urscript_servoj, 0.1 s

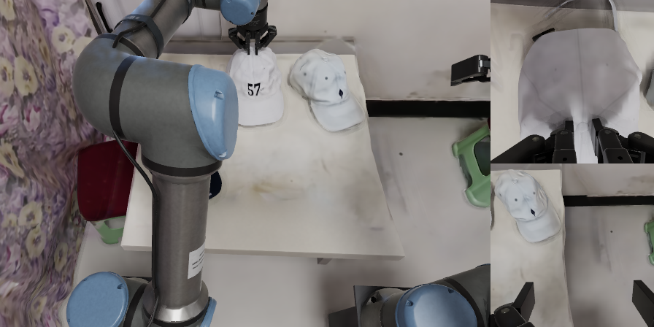R joints -72 -54 -112 -77 82 15, 374 -359 420, 45 0 -89, 1 -100 1, 88. L joints -100 -127 -69 -74 90 -17, 699 43 138, 0 0 -100, 11 -99 0, 17. Camera -41 28 902, 45 3 -90, 4 -100 -1
servoj([-1.2531, -0.9486, -1.9599, -1.3508, 1.4336, 0.2573]) # right
rq_move(0) # right
servoj([-1.7493, -2.2239, -1.2008, -1.2850, 1.5730, -0.2994]) # left
rq_move(206) # left

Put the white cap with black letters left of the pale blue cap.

servoj([-1.7507, -2.2384, -1.2257, -1.2480, 1.5722, -0.2995]) # left
rq_move(242) # left
